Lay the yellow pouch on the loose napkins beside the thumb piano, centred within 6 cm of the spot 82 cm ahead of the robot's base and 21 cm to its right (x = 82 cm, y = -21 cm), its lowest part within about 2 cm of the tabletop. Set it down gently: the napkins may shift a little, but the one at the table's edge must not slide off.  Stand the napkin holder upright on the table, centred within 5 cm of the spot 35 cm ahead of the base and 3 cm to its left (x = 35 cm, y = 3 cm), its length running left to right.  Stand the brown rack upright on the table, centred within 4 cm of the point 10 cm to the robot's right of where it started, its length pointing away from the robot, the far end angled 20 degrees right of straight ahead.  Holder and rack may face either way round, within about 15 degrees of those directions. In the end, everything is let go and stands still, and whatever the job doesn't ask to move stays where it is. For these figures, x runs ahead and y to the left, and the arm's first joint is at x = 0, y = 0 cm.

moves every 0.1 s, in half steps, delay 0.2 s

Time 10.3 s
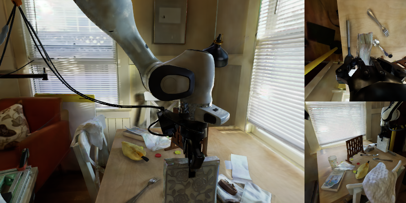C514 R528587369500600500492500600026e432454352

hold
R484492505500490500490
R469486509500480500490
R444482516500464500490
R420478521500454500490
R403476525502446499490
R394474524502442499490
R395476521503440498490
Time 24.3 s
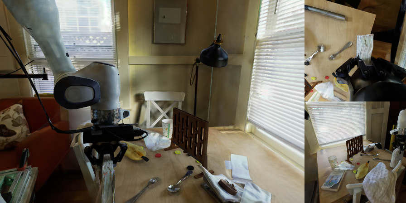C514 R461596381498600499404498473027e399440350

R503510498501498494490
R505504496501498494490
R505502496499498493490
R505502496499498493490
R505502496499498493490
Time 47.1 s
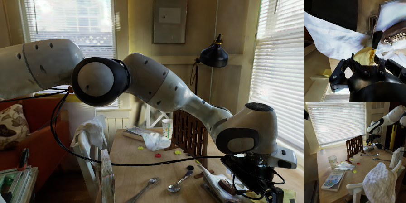C514 R592620378522597510476496597073e465519361

R510500500492498496490
R510500500490498497490
R507500499493500498490
R506500501
hold
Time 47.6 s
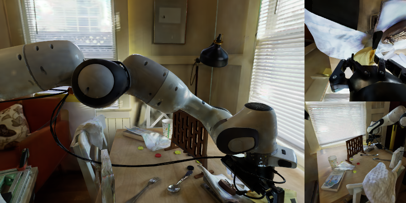C514 R592620378523597508475498597072e465520361

hold
hold
hold
hold
hold
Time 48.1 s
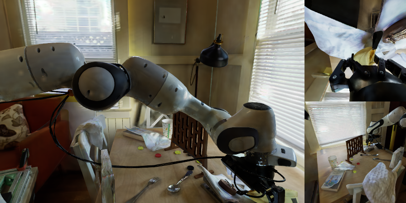C514 R593620378524597506475500597072e465522362

hold
R497500500500500500516
R497500500500500500516
R499500498500500500516
R497500500500500500510
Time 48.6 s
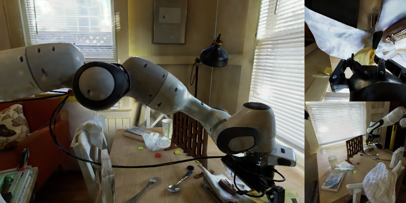C514 R593620378524597506475500597075e465522362

hold
hold
hold
hold
hold
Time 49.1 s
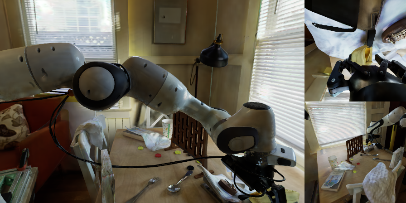C514 R593620378523597506475500597088e465522362

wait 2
R493468498
R488440497
R474400505500510503500
R459370516499520506500
R445364540500534510500
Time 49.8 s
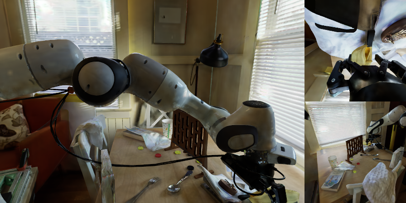C514 R593617378524597505476500597088e464517363

R430370560500544513500
R421384574501550514478
R419396578499554516478
R419404578499556516481
R421408577501556514491
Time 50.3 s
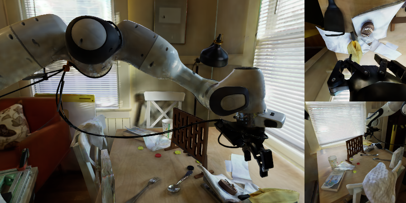C514 R588595386522597502495499600085e459499370

R423410580501556514500
R423410583503554513500
R423414587501554512500
R422418591501554512500
R428432586501550512500
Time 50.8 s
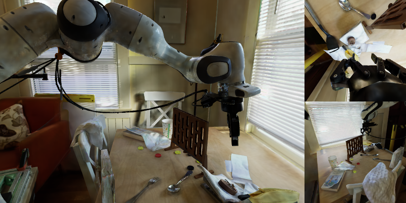C514 R573575404514599497534499594066e449486380

R435444579502544509500
R445454573501540507500
R450462572501538507500
R451466574502536506500
R452466578502536506500
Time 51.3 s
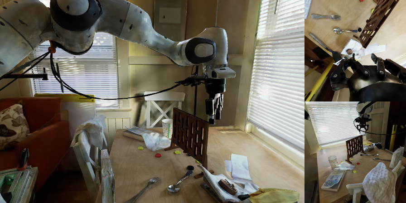C514 R560564420507600496561499580066e443480385

R454470584502534506500
R453474590505534506500
R456478587505534506500
R468486570504526505500
R473492564505522504500
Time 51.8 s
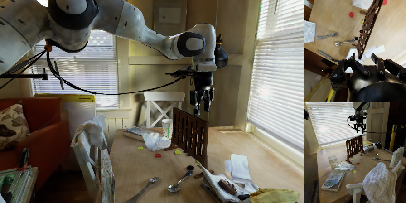C514 R551559434503600496577500563066e439479388

R480496559505518504500
R481500558506516505500
R483500556506514505500
R486502554506512505500
R490504549506510505500
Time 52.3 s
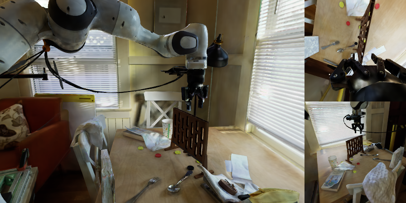C514 R546557442502600497586500552066e437479391

R492506545505508504500
R493506543505506504500
R492506545505506504500
R493504546505506504500
R493504541505504504500
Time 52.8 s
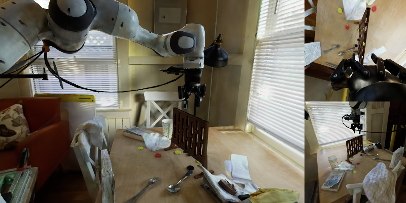C514 R543557446502600498589500546066e436479392

R497504535505502504500
R499506531505500504500
R501506527505500504500
R501506527505498504500
R501506527505498504500
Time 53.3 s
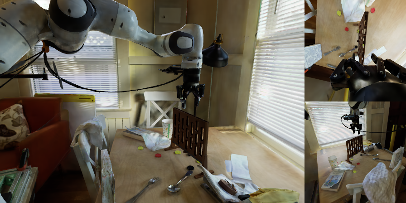C514 R542557448502600498590499544066e436480392

R504502525
R508496519
R508490514
R507488509
R504490505
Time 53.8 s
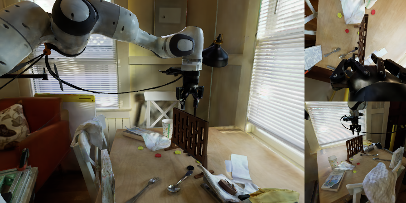C514 R542559451500600499590501544066e437482393

R500494503
hold
hold
R496502498
R498502497
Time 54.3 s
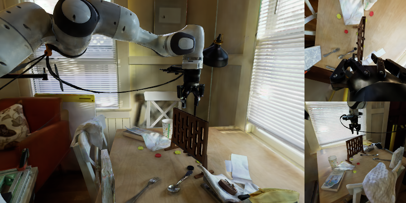C514 R543558452500600500590500544066e438483393

hold
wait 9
R495510504500502500500
R492524509
R490544510500504500500
R494560512
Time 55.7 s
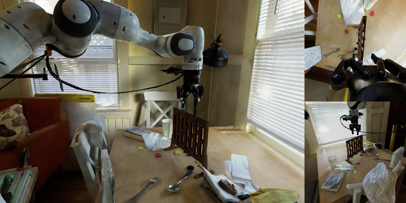C514 R542559451499600500590501544066e438483393

R497576510502506499485
R502586509502506499485
R505580506502504499488
R506568508
R507542509503504498460
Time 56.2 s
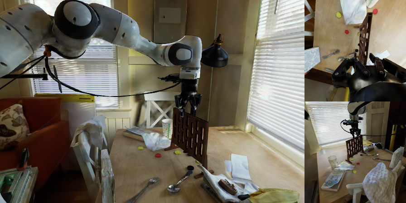C514 R540570452499600499590501544052e437484395

R507522509503504498460
R507508509503504498460
R507502509503504498462
R506502508503504498471
R503502508502504499480
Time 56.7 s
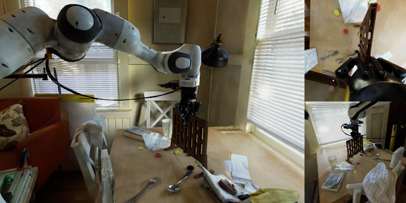C514 R540576452499600499590501543025e437486396

R502502506502502499486
R505500506502502499486
R504500505502502499486
R504500505
R504500505
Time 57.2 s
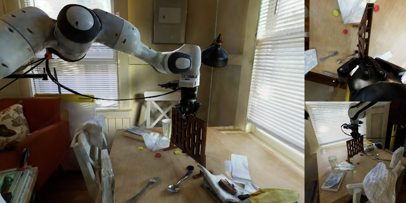C514 R541576452500600499591501542015e437486396

R502502503
hold
R501484502
R501466502
R501444507500496500490
R497422512500492500490
R494430505498492501490
R492446496498494504490
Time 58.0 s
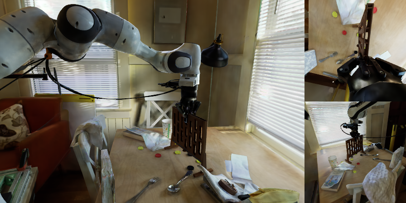C514 R541575454501600501591499542015e437487396

R492466486495496504490
R492480483494496505490
R494484482494496505490
R494484482495496504490
R499484486496496501490
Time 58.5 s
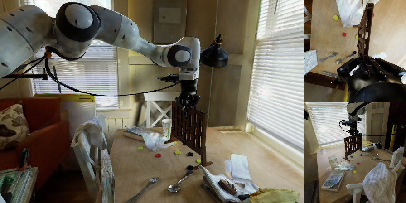C514 R541569457501600502590498543015e437485395

R500486487
R498490491
R499494496
hold
hold
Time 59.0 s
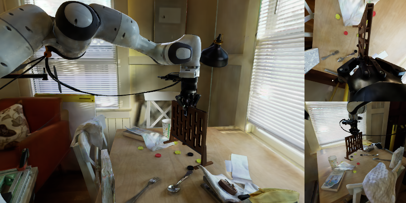C514 R541567455500600500590500544015e437485395

hold
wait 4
R497494510500492500490
R492488519500482500490
R491486525500468500490
R491484525500458500490
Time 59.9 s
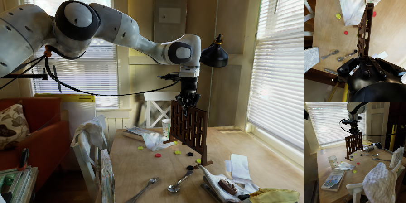C514 R540566455500600500588500547015e437485394

R497488515500452500490
R501494504500448500490
R504496492500448500490
R506498485500448500490
R507498477500448500490
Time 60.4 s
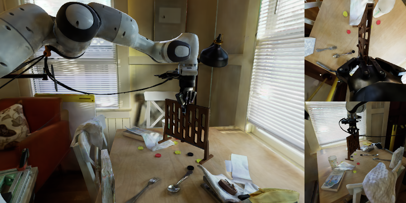C514 R539564458500600500572500569015e437485394

R506498472500448500490
R506498465500446500490
R505500461501446502490
R507500457501448502490
R509500453502448499490
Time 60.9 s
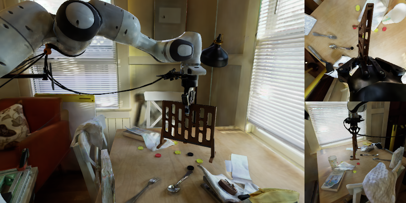C514 R541564453500600499545501589015e439483392

R509502447502448499490
R509504443502448499490
R509508437502448499490
R510510434502448499490
R509528440503454498490
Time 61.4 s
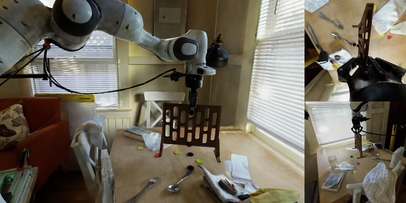C514 R544563444499600499512501599015e440480388

R505540451503462498490
R502546460502472499490
R499544470502478499490
R498538481500486497490
R500532490502492496490
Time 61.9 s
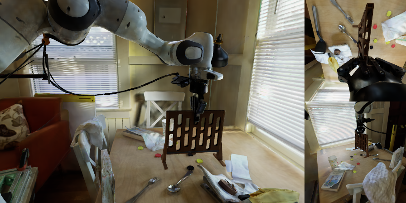C514 R546568434498600500486500599015e441477383

R499528496
R499526496
R501526494
R502526493
R505524494
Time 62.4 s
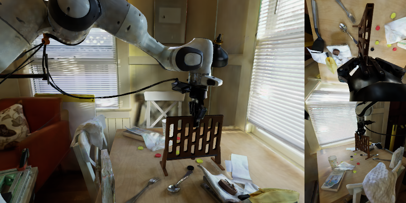C514 R545573433498600500481500598015e441477383

R506520495
R506516495
R508514497
R509512495
R509512495
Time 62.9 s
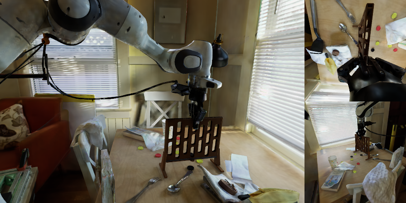C514 R545575433498600500481500598015e441477383

R509512495
R506510495
R505508496
R502504499
hold
hold
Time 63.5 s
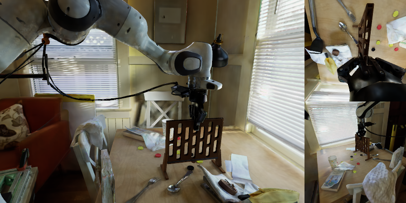C514 R546576432500600500481500598015e441477383

hold
R500500500500502500530
R500500500500502500530
R500500500500502500529
R499500498498502501520
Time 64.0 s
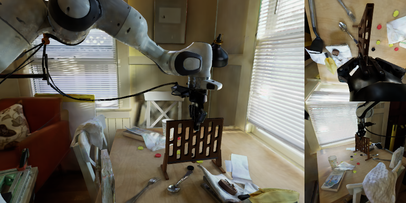C514 R546576432500600500481500598020e441477383

R499500498498502501511
hold
hold
hold
hold
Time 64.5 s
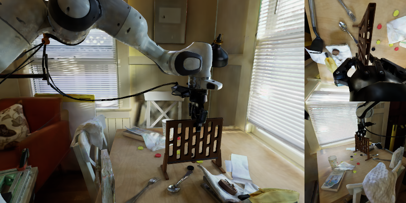C514 R546576432500600500481500598044e441477383

hold
hold
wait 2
R501474502500500500540
R503448500500500500540
R493408501500500500540
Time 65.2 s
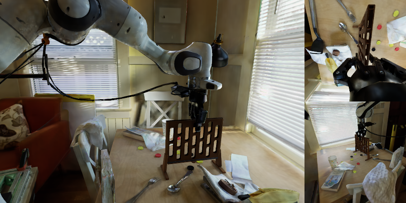C514 R546576432500600500482500598046e441476383

R482376496500500500532
R451368490500500500523
R424370481500498500515
R430414478499498498506
R443456479
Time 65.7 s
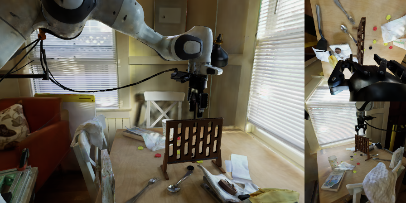C514 R544560433500600501483499598085e438472381

R461490479
R477508483
R488510484
R493506488
R495500494
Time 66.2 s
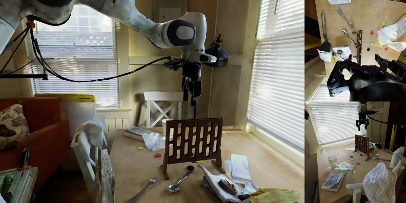C514 R537551432499600501482499598088e431463378

R496496498
R496496501
R498496501
hold
hold
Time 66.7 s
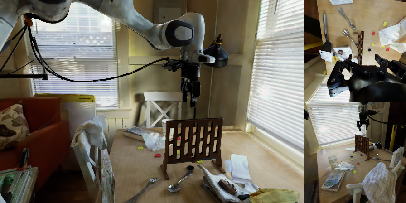C514 R536551430500600500482500598088e430462377

R502504503
R502504503
R502502503
R504502502
R503502500
R504502499
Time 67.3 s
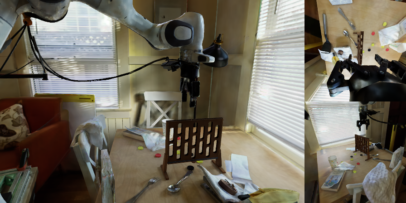C514 R536551431500600500482500598088e430461377

R504502499
R504502499
R503502500
hold
hold
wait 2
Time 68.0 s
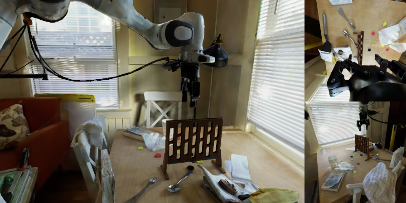C514 R536551430500600500482500598088e430462377

hold
hold
hold
hold
hold
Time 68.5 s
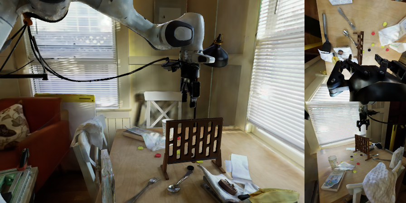C514 R536551430500600500482500598088e430462377

hold
hold
hold
hold
hold
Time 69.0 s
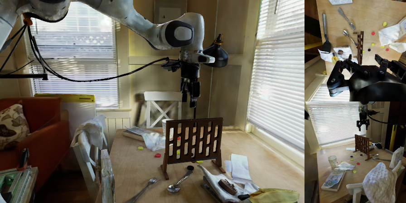C514 R536551431500600500482500598088e430462377

done
